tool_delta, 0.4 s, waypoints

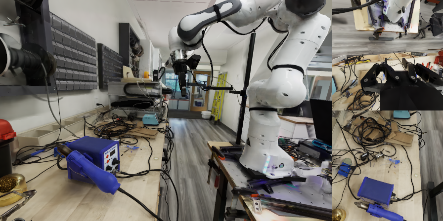R 94 40 689, 18 95 -24, -9 -22 -97, 58. Camera 361, 1 19 98, 100 -5 0

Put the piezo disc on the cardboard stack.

R392532640513485509488
